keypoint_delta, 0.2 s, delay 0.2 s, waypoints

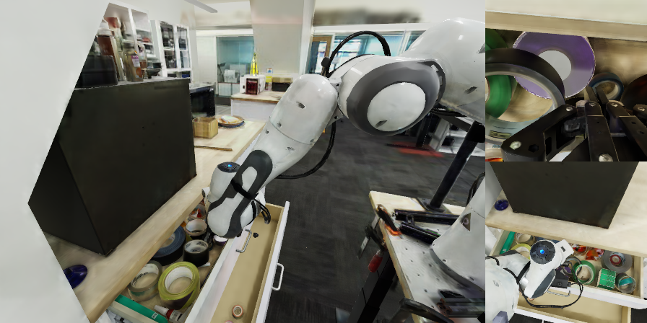R -110 602 529, -24 97 8, -27 2 -96, 5. Camera 469, 1 45 89, 100 -3 0

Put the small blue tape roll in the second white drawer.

R493498505501501496503501505
